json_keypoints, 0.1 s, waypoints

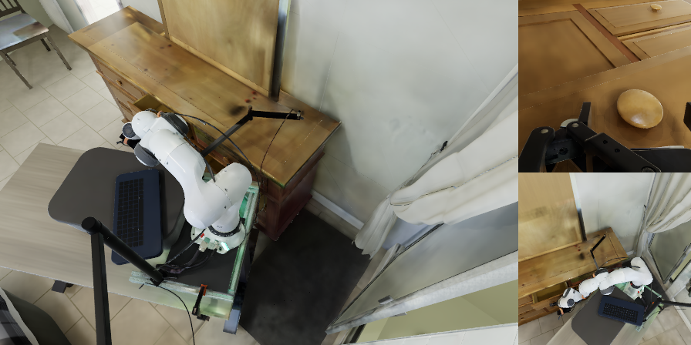R 544 632 -184, 62 25 -75, 30 81 51, 88. Camera -402 -213 1071, 53 11 -84, 20 -98 0
{"arm": {"points": [469.7, 602.0, -94.5, 527.7, 588.3, -211.8, 559.6, 675.3, -156.6]}}

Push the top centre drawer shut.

{"arm": {"points": [501.4, 581.7, -91.3, 561.5, 565.9, -207.2, 594.0, 652.5, -152.1]}}
